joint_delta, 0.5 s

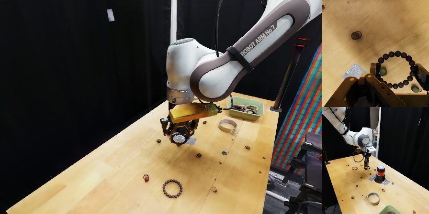R joints 21 35 2 -102 -2 136 59, 606 243 74, -1 -3 -100, 59 81 -3, 63. Camera 357 658 484, 55 -67 -50, -78 -63 -1

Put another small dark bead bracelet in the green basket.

R436419502367517563416460
